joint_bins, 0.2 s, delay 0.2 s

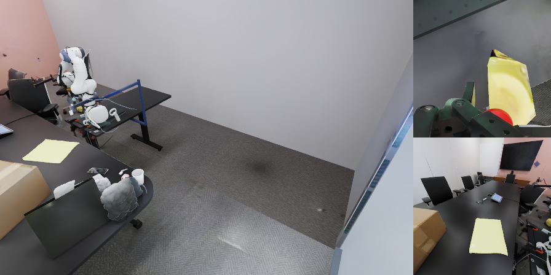R joints -93 -12 0 -165 11 132 10, 12 -255 116, 13 35 -93, 93 -36 -1, 86. Camera 1096 2337 1281, -67 -48 -56, -58 81 0

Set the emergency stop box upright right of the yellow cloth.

129 140 129 125 133 143 124 254
